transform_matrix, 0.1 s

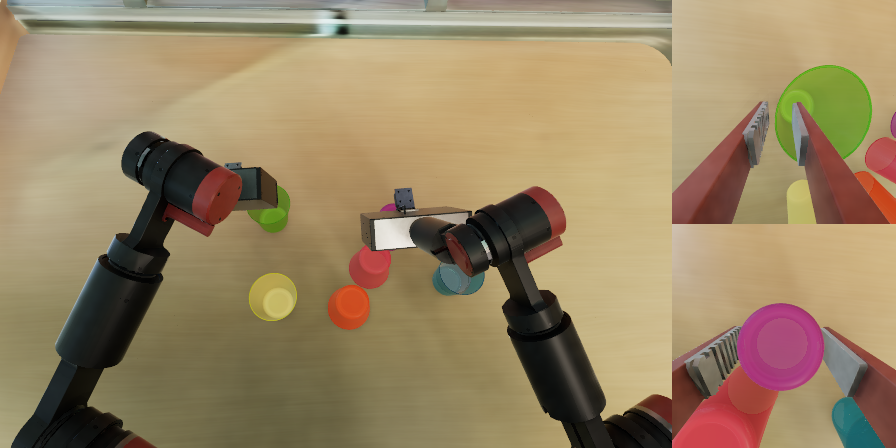R 520 -72 81, 45 4 -89, 8 -100 0, 58. L 550 183 80, 24 -14 -96, 0 -99 14, 19. Camera 297 60 682, 34 -5 -94, -2 -100 4
right matrix: 0.891 0.080 0.447 0.520 0.071 -0.997 0.037 -0.072 0.448 -0.001 -0.894 0.081; gripper: 0.058
left matrix: 0.970 0.001 0.243 0.550 0.036 -0.990 -0.137 0.183 0.241 0.141 -0.960 0.080; gripper: 0.019

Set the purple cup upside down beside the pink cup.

right matrix: 0.891 0.087 0.446 0.520 0.078 -0.996 0.039 -0.072 0.448 0.000 -0.894 0.079; gripper: 0.070
left matrix: 0.970 0.000 0.242 0.550 0.033 -0.990 -0.135 0.183 0.240 0.139 -0.961 0.078; gripper: 0.000
